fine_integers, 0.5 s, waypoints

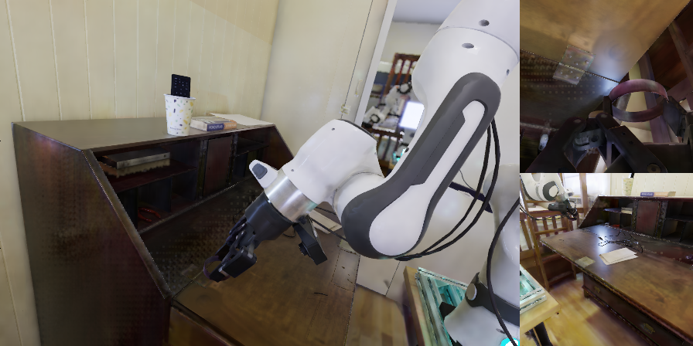R 539 231 95, 50 21 -84, -39 92 0, 55. Camera 366 587 421, 31 -90 -32, -91 -38 17
53880,23146,9485,-5084,25308,1484,5459

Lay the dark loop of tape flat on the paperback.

60970,9529,21128,-2892,25288,806,1521
